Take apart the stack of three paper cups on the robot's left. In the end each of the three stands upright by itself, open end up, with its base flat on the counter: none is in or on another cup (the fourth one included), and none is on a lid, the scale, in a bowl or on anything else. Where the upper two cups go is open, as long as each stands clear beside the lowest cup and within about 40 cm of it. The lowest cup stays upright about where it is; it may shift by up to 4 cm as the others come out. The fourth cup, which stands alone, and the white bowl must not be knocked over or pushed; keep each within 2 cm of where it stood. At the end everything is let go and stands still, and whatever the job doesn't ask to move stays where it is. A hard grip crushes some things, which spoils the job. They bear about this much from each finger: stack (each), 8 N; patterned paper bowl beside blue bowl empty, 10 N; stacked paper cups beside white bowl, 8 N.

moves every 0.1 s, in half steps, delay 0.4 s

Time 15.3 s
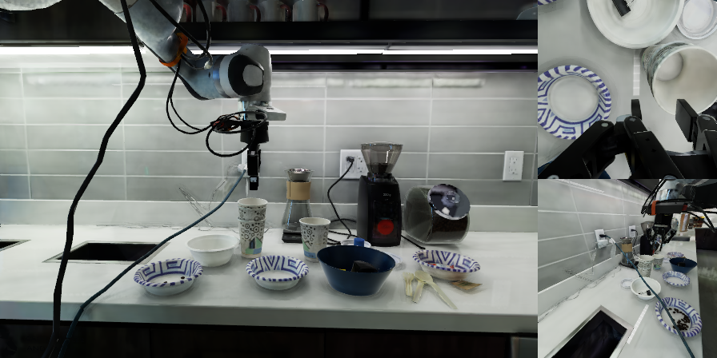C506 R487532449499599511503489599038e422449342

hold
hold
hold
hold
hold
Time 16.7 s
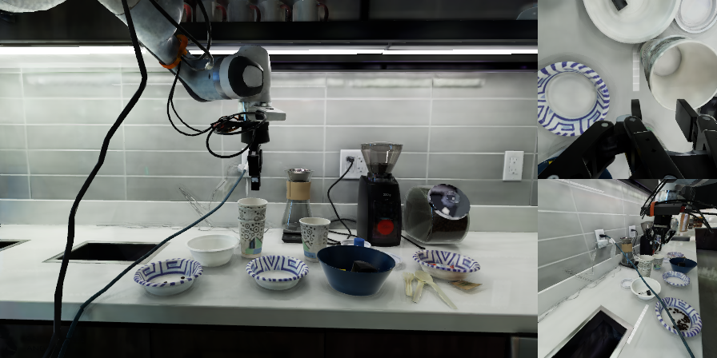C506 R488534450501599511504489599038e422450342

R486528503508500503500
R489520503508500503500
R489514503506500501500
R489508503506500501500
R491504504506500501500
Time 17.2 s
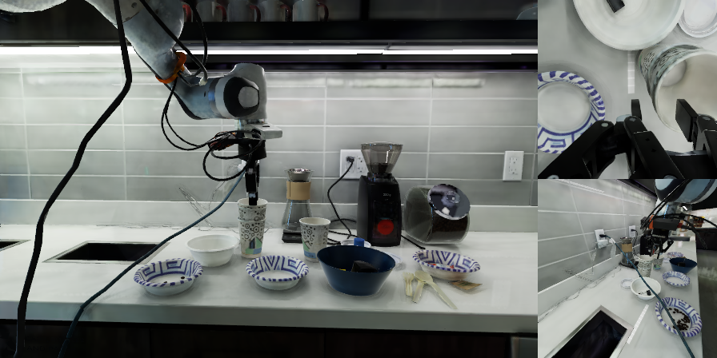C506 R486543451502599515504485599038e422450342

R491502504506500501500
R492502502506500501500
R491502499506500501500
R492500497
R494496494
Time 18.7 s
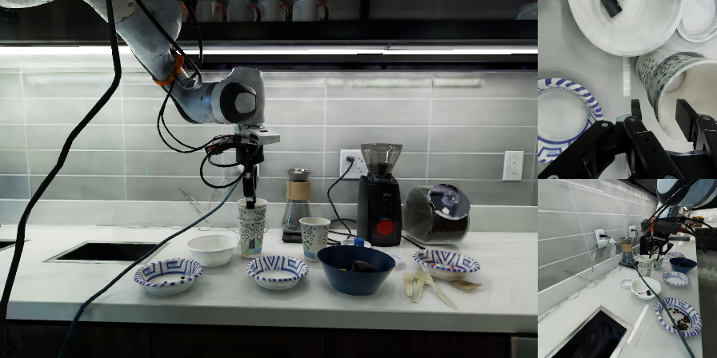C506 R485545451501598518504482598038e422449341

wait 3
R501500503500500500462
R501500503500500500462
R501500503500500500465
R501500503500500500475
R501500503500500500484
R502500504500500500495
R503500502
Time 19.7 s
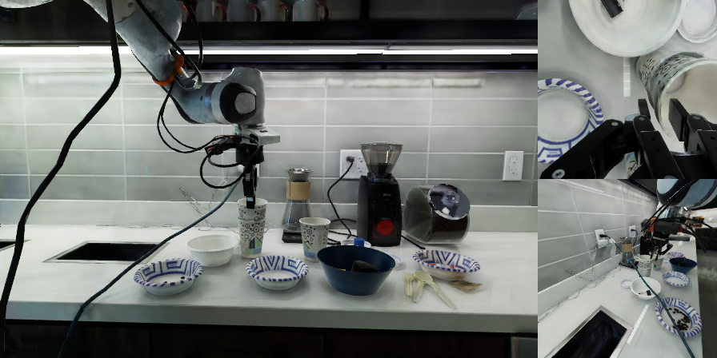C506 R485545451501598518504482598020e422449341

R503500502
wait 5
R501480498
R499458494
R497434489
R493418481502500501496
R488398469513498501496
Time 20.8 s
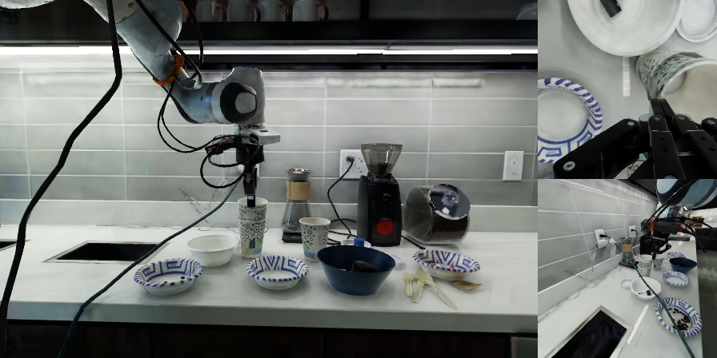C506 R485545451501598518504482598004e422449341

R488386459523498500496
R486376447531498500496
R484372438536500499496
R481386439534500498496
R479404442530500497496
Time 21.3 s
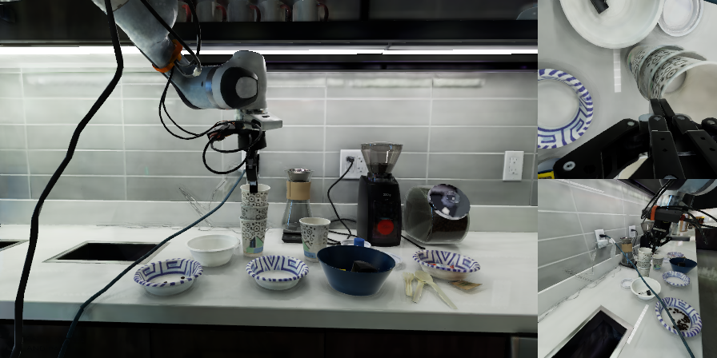C506 R487531453501597526504474597004e418446337

R478444456518502494496
R481478467508502495496
R482500477
R486508484
R490508486
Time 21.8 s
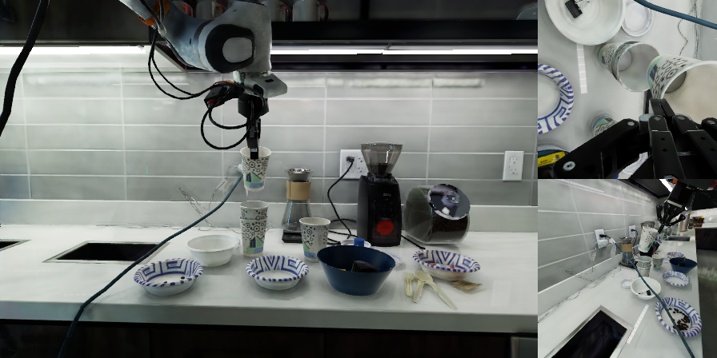C506 R487510447500589545504455589004e410439327

R491506488
R490502489
R492498490
R495496492
R498496496
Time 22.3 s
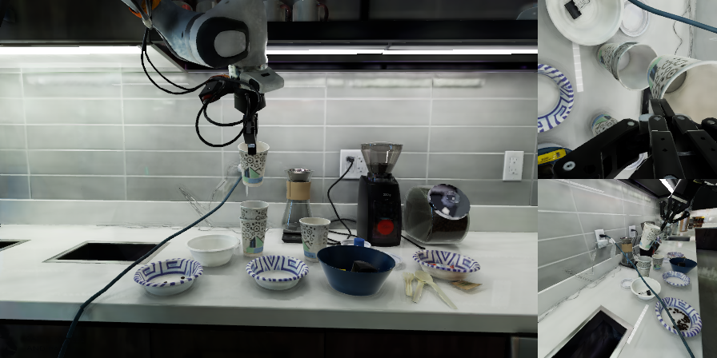C506 R486508445501589546504454589004e407437324

hold
hold
R502502504
R502502504
R502502504
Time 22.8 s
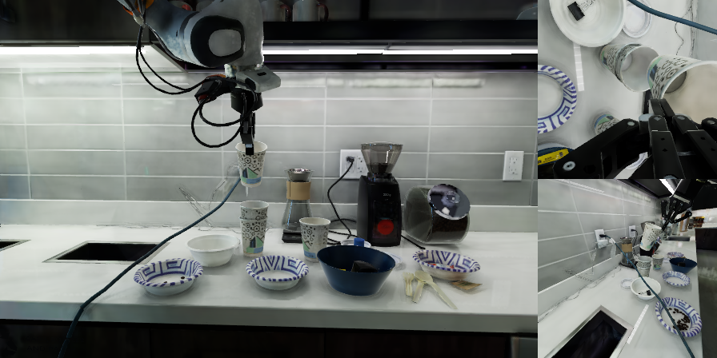C506 R484508443502589546504454588004e405437323

R502502504
R502502504
R502502504
R502502504
R481502516
R457500527
R422500546
R394500557
R374500563
R365498562
R364496556497506498496
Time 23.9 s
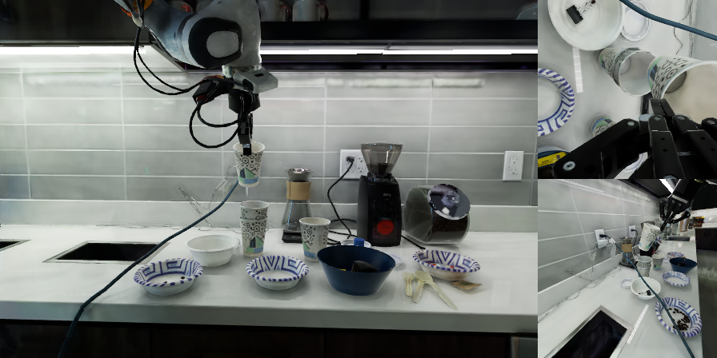C506 R481508446502588547503453588004e404437323

R366496553498506496496
R370500554498506496496
R372504555498506496496
R391536555490506496496
R409566556482506498496
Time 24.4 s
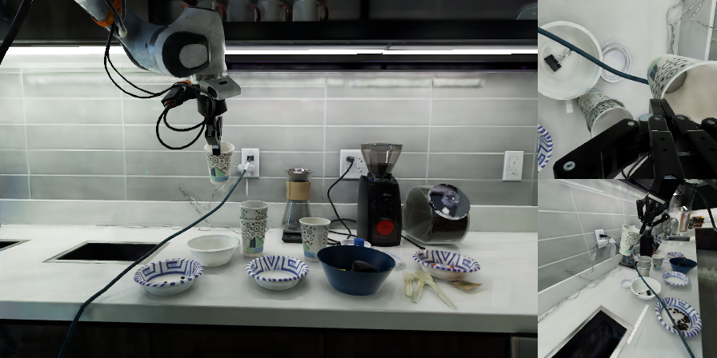C506 R457509460499588548502452588004e401437325

R447608552475506499496
R478634550469506500496
R502648550466506502496
R513654548461506502496
R515642547461506502496
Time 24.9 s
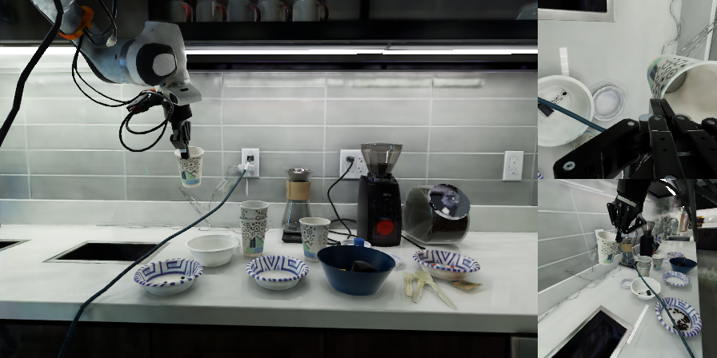C506 R433514470501590543501457590004e400438329

R514630549460506501496
R513600543466506498496
R513574536472506496496
R513554525480506495496
R515542514487506494496
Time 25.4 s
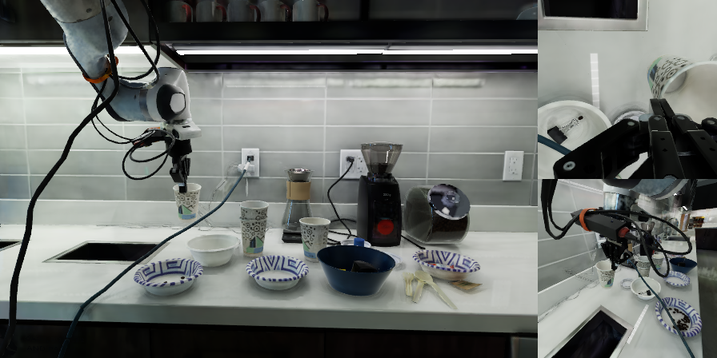C506 R431541476499597525502475597004e410447345

R515526507491506492496
R514512500491506492496
R513502498494506491496
R511502497494506491496
R512502496494506491496
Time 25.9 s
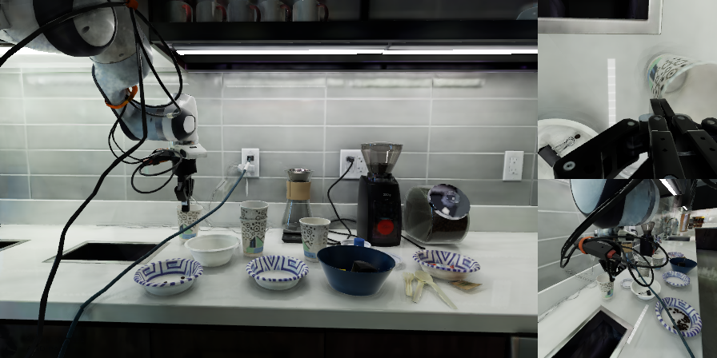C506 R431556481497599514502487599004e415457358

R512502496494504491496
R508500495493504493496
R504500498495502497496
hold
hold
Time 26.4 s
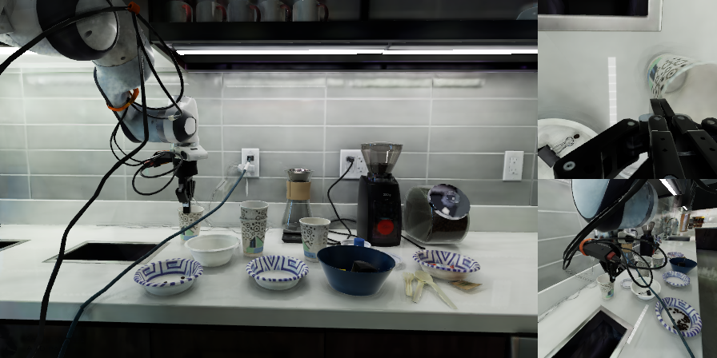C506 R431557481498599513503487599004e415458359

hold
hold
hold
hold
R501502498500500500534
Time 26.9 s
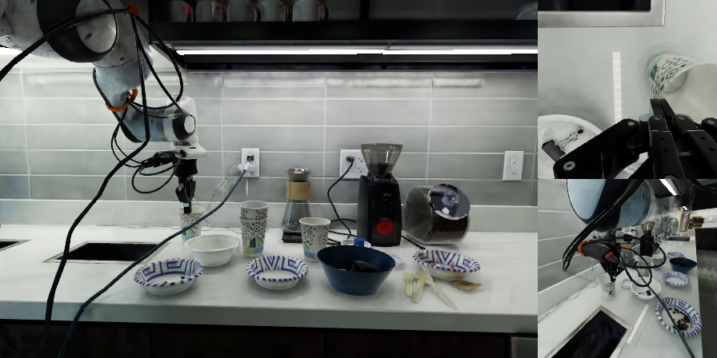C506 R432557481500599510504490599004e414459360

R501502498500500500534
R500502500500500500533
R500500500500500500523
R500498500500500500514
R500498500500500500505
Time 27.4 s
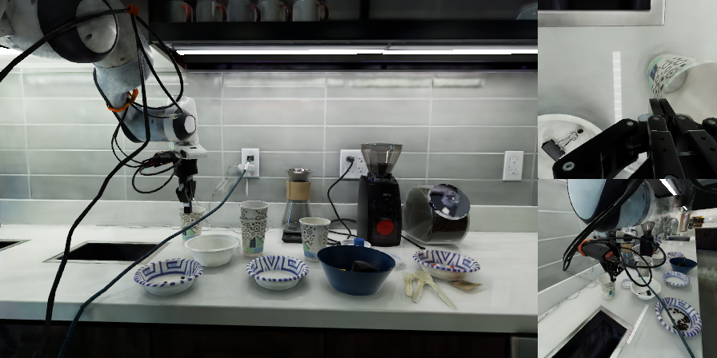C506 R432557481500599510504490599010e415459360

hold
hold
hold
hold
hold
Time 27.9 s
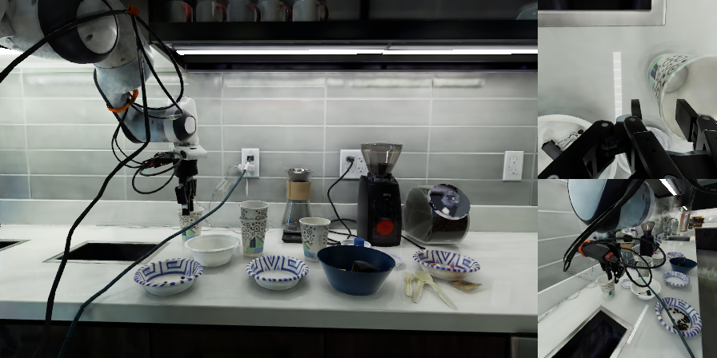C506 R432557481500599510504490599038e415459360

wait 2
R499476497
R499454494
R511420486
R521394478
R546390460
R568396448
R589428433501496506500
R602456427501496506500
R606484420501496506500
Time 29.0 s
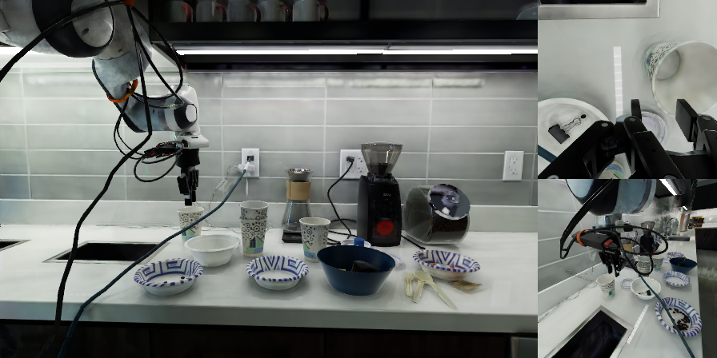C506 R435547480502600510505490599038e414457358

R604500416501496506500
R602504412501496506500
R601504414502494504500
R598502418508494503500
R598502422512496503500
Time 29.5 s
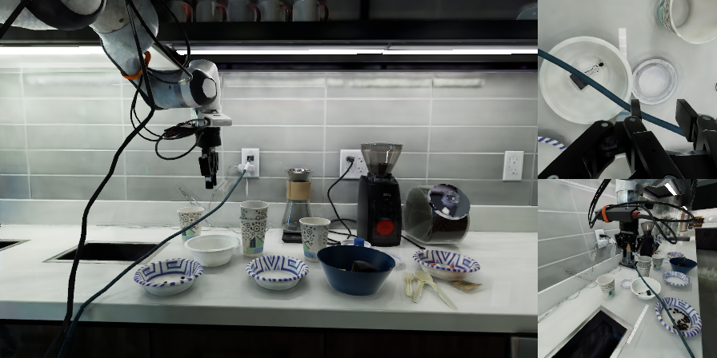C506 R456535470503600510506490599038e417452350

R584504432518496502500
R572504441519496500500
R540504462517496499500
R511502479513496498500
R494500491510496499500
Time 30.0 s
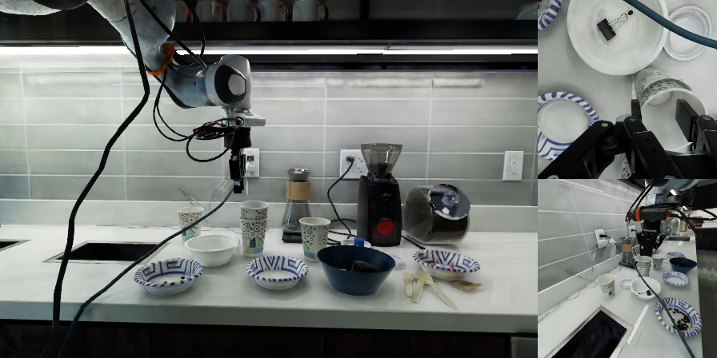C506 R478536455501600510506490599038e421450344

R485498498507496500500
R487496499507496500500
R488496500507496500500
R489498498507498500500
R495500497
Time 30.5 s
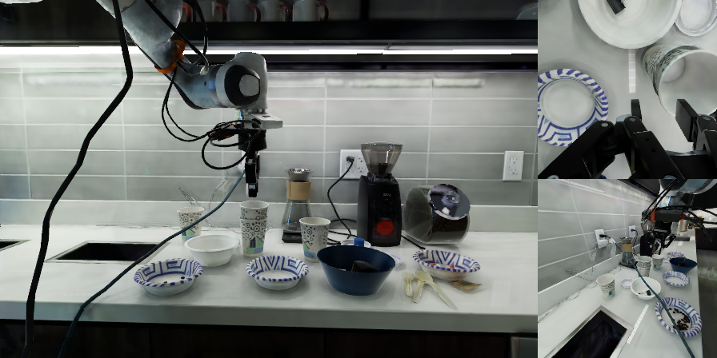C506 R486537449501599514506486599038e422448340

R499500494
R503502495
R504502498
R504500500
R503500502
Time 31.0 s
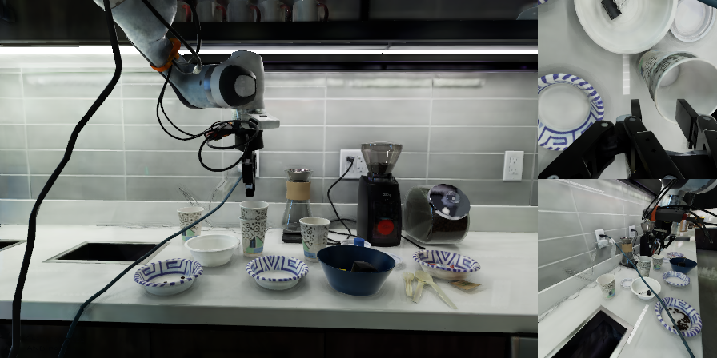C506 R484536450501598518504482598038e421447338

R502500504
R502500504
R502500504
R502500504
R502500504
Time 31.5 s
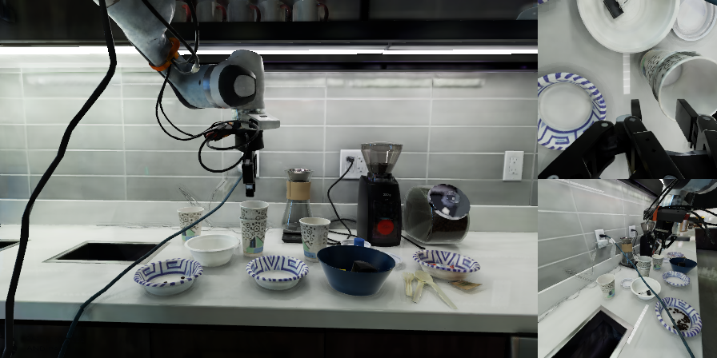C506 R485536449501598518504482598038e420447338

R506520513502500501500
R510540522505500503500
R509552527505500503500
R507558526
R506556520
R504548519
R502542515
R502540515
R500530512
R498520511
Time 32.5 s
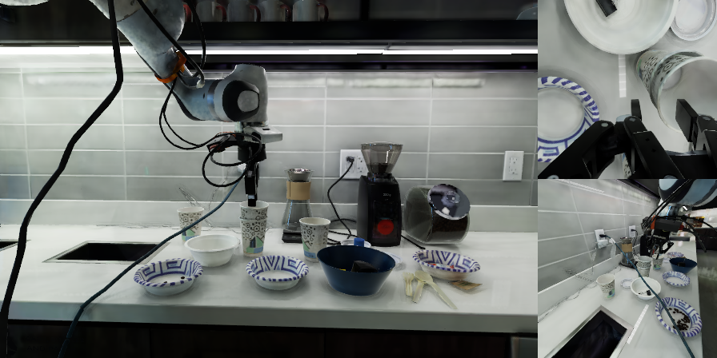C506 R486544452500598520505480598038e423449340

R499512509
R497506508
R499506506
R499506506
R499506506
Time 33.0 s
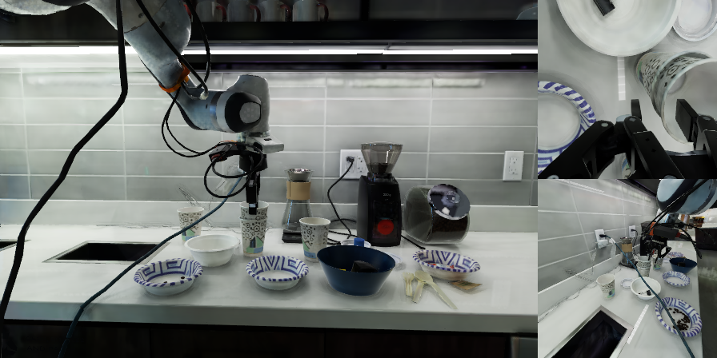C506 R486549453499598521506479598038e425451342

R502506504
R506504501
R507502500
R506500501
R503498502
hold
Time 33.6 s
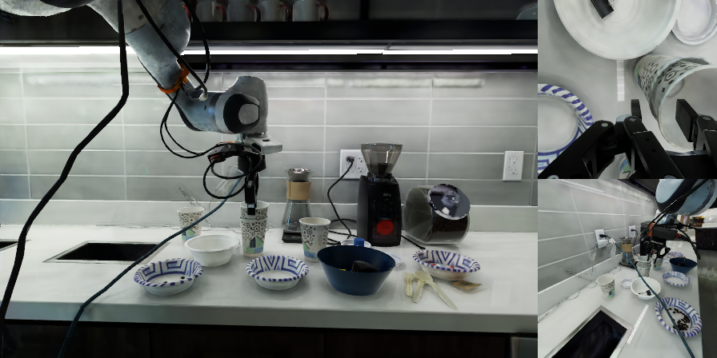C506 R485550454499598521504479598038e425451342

hold
hold
hold
hold
hold
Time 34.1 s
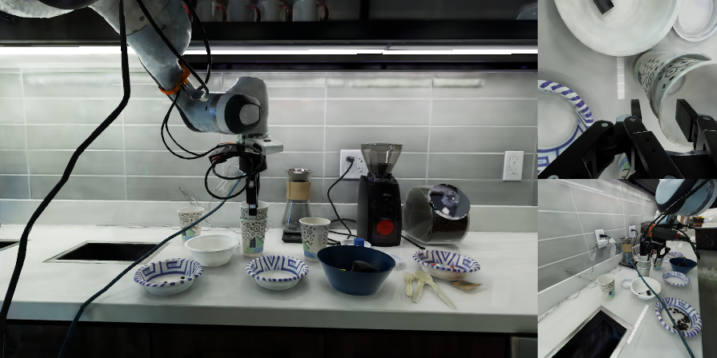C506 R486550454500598521504479598038e425452343

hold
R499500497500500500462
R499500497500498500462
R499500497500498500465
R499500497500498500474
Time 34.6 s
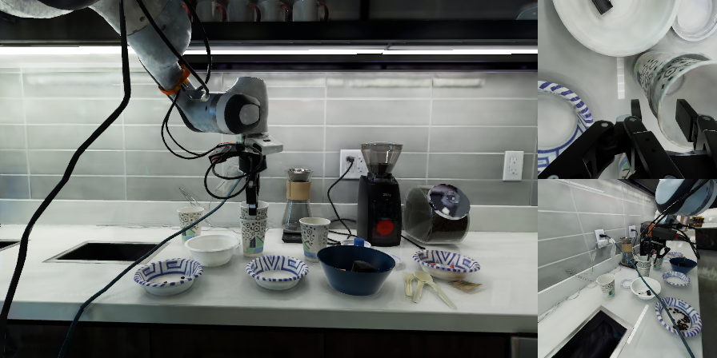C506 R486550454500598521505479598038e425452343

R499500497500498500484
R499500497500498500494
R499500497500498500495
R499500497500498500495
hold
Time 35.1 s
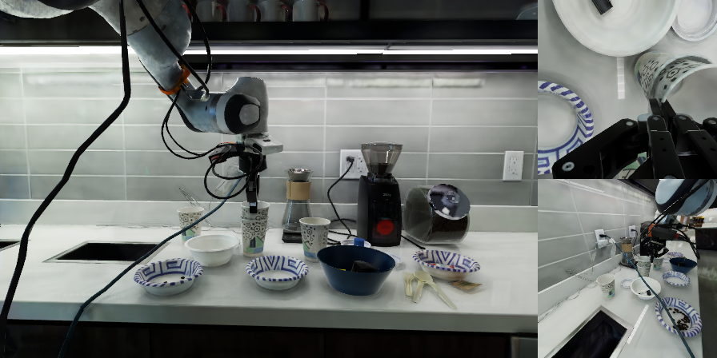C506 R486550454500598521505479598005e425452343

hold
hold
hold
R499478497
R500458496
R500432493
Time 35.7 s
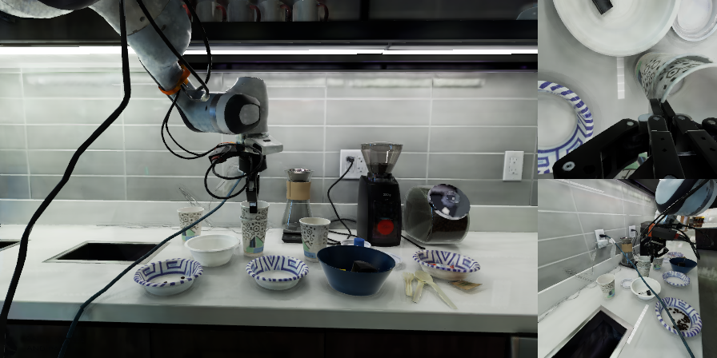C506 R486550454500598521504479598005e425452343

R499410490
R496388491
R493376493
R490368496
R487366502
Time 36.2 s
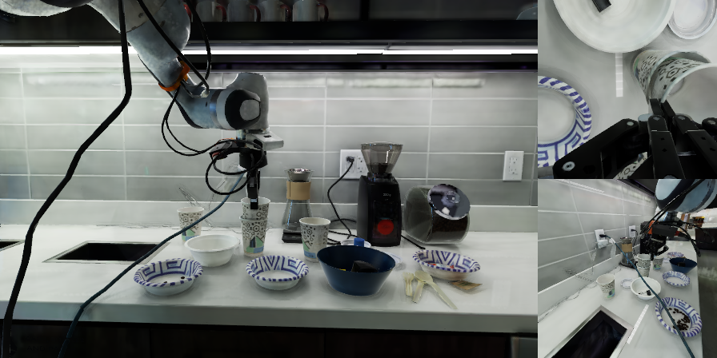C506 R487546454501598521504479598005e425451342

R485380505
R484394507
R485432509501502506495
R485464509501502506495
R485488509500502507495
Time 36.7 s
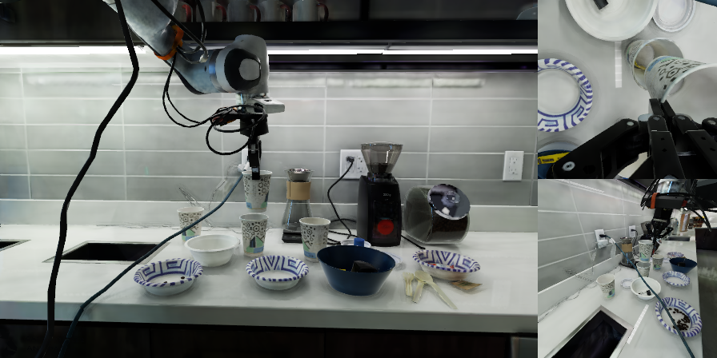C506 R488524453503598520503480598005e421447339

R484496507500502507495
R486496508500502507495
R486496508501502506495
R490496508
R493498507
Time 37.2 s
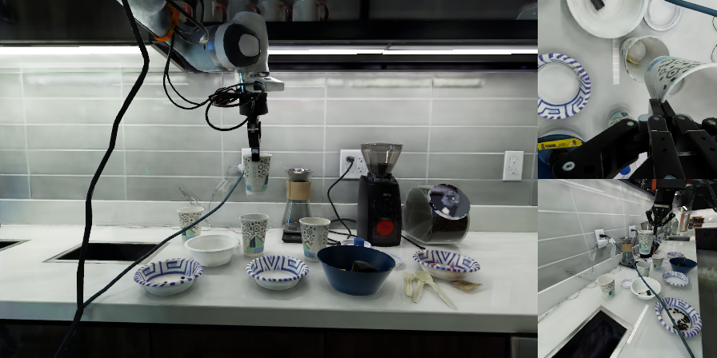C506 R488513453503598520502480598005e420447339

R497500505
hold
hold
hold
hold
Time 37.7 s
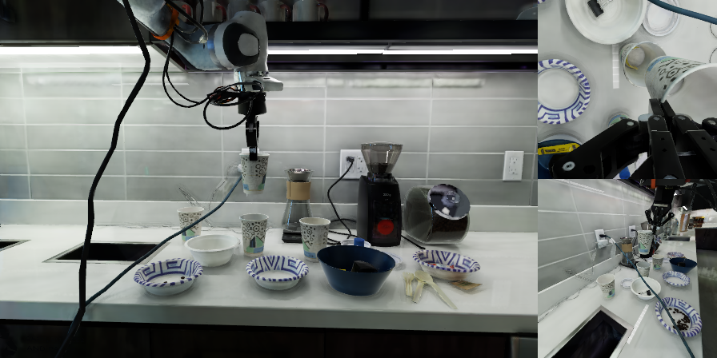C506 R486513454501598521503479598005e420447339

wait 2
R474498496
R450500493
R411500487
R380500477
R359498469
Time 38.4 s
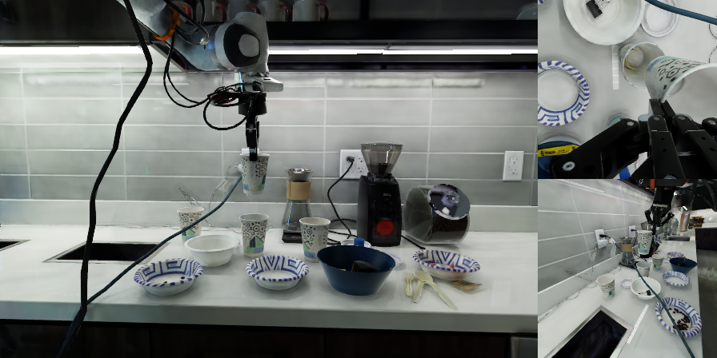C506 R486513455501598521504479598005e420447339

R349496463
R348498457501504494495
R351502455501504494495
R354506454504504493495
R358508456504504493495
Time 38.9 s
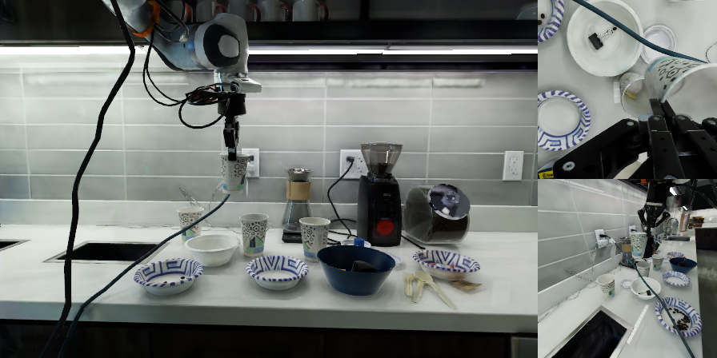C506 R468513456498598520503480598005e413443336

R369534461503502492495
R378558464501502494495
R418598473499502494495
R455630481496502495495
R490650489496502495495
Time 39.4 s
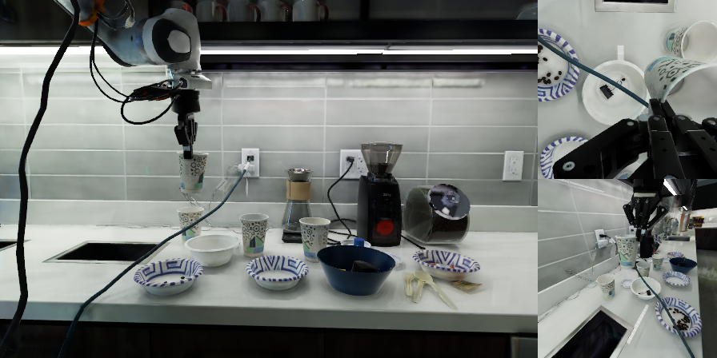C506 R438512453498598518504482598005e400437328

R511658497494502494495
R513652506494500494495
R510642511494500494495
R507612511497500493495
R505588510499498494495
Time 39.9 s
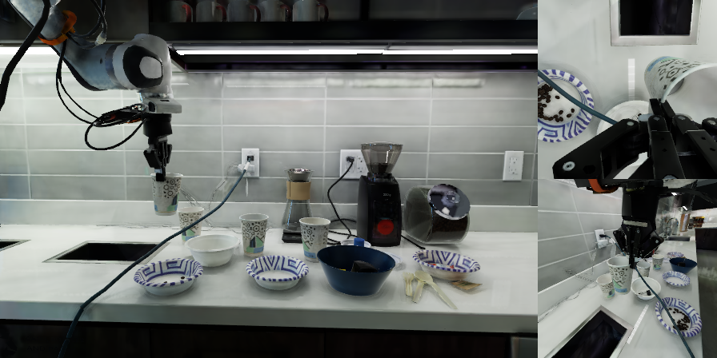C506 R423530449498599514504486599005e396436326

R505564508501498494495
R507550504503498495495
R508530503504498493495
R509518501504498493495
R510508499504498493495
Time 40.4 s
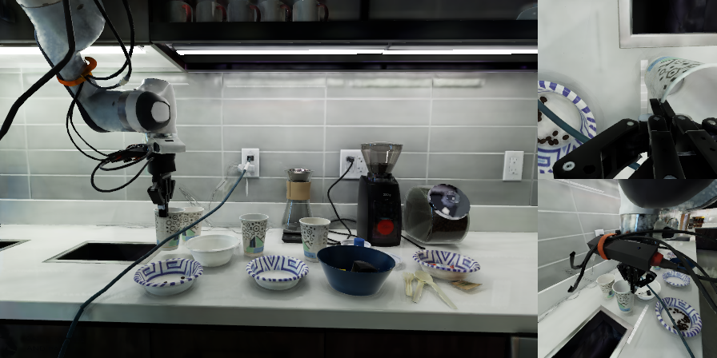C506 R424553450498600509505492600005e404441336

R508504498504498493495
R508504498504498493495
R508504498504498493495
R507504497504498493495
R503502495
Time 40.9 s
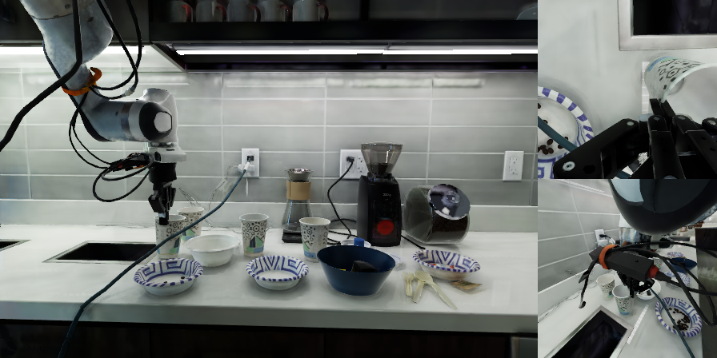C506 R424558451497600508505492600005e406442339

R503502492
R503500492
R503500492
R501500494
R500500496
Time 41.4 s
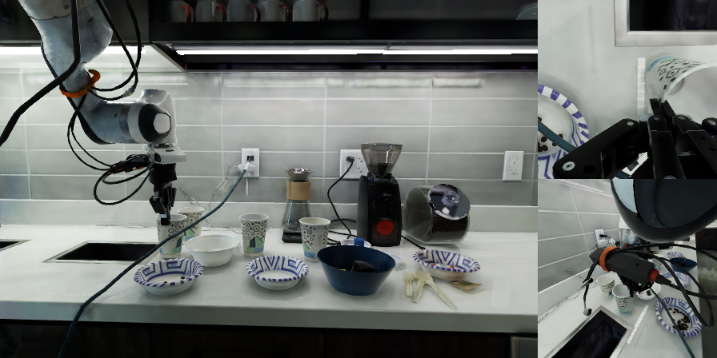C506 R425558451500599510504490599005e406442339

hold
hold
hold
hold
R500498500499500502533
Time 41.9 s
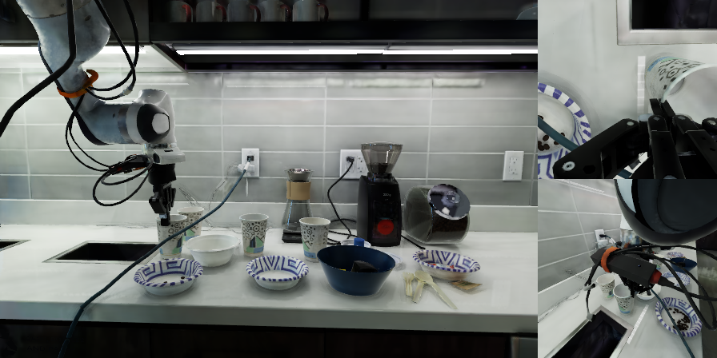C506 R425559451501599511504489599005e405442338

R500498500499500502533
R500498500499500502532
R499498502500500500522
R499498502500500500513
hold
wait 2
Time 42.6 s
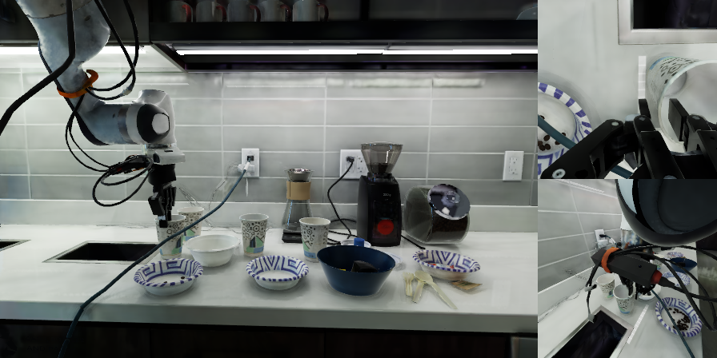C506 R425559450501599510504490599034e405442338

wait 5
R498474499
R499452497
R497416486499500502540
R496388476499500502540
R494370456501500503540
R494364437501498503538
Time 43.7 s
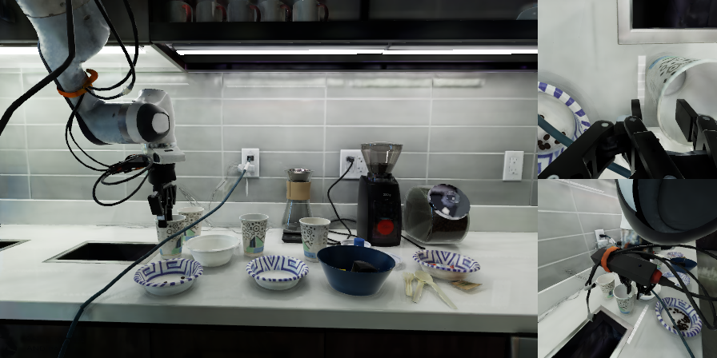C506 R425558450501599511504489599037e404441337

R495370424501496503529
R496376415501496503519
R497398421501496503510
R499416426
R501452449
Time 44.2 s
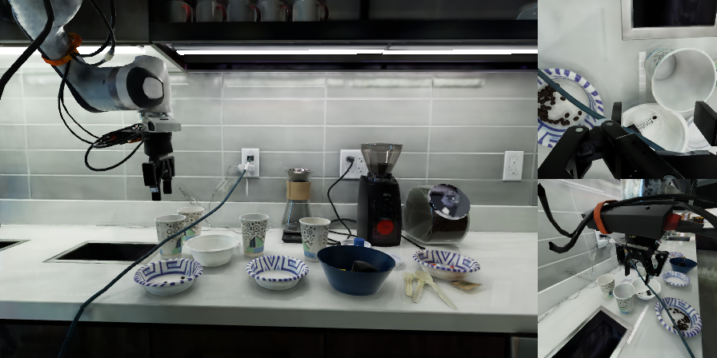C506 R424534445502599510506490599077e396437326

R500482469501494503500
R502504485500494504500
R503514492500494504500
R502514497501494506500
R504510498501496506500
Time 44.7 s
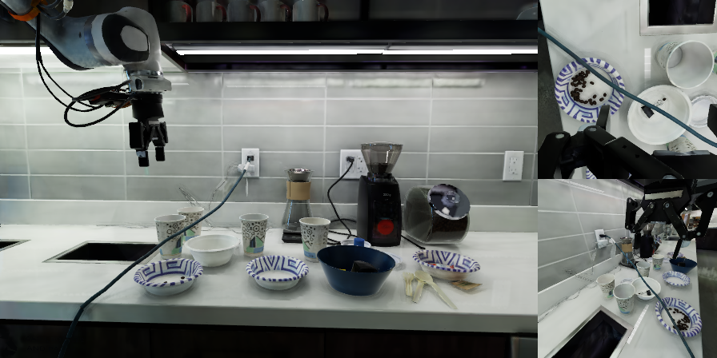C506 R424517435503599510506490599088e387434314

R504506500
R503504502
R500502504
R500500504
R500500504
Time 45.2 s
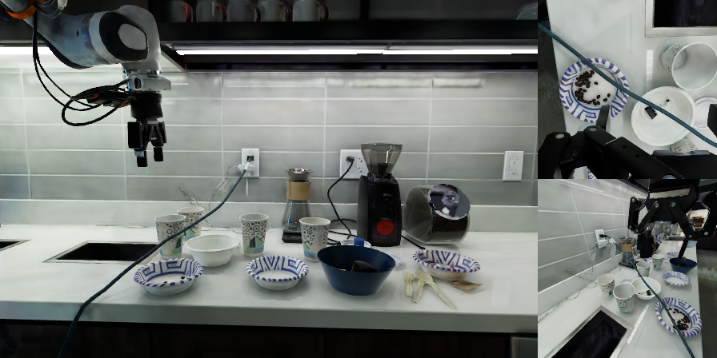C506 R424518433501600510505490599088e386434313

R500500504
R500500504
R500500504
R500500504
hold
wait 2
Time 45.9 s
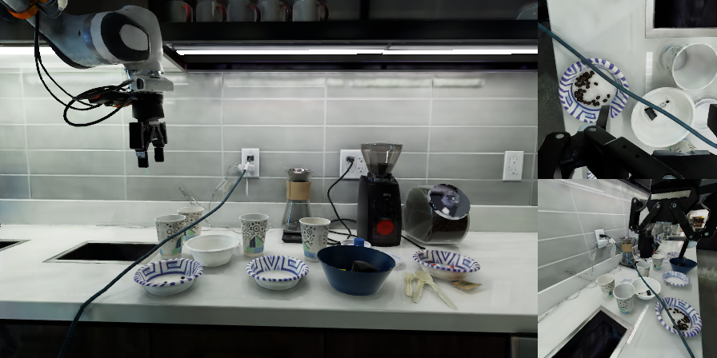C506 R424518433500599510504490599088e386434313

hold
hold
hold
hold
hold
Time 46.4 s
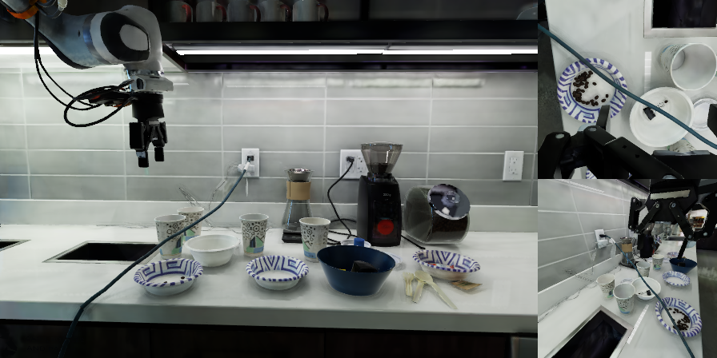C506 R424518433500599511504489599088e386434313

hold
hold
hold
hold
hold
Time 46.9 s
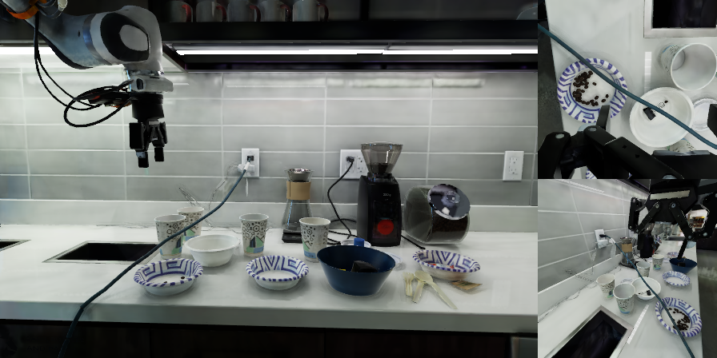C506 R424518433500599511504489599088e386434313

hold
hold
hold
hold
hold
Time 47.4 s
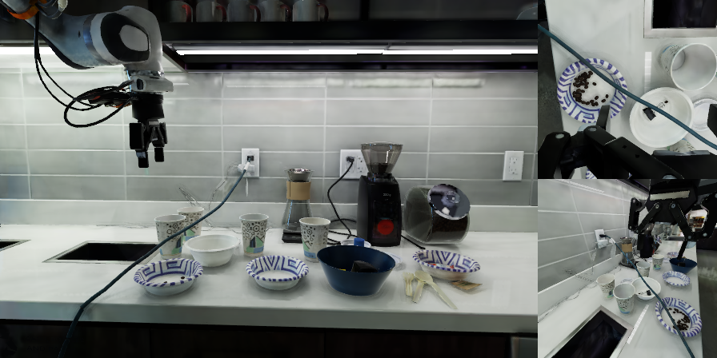C506 R424518433500599511504489599088e386434313

done
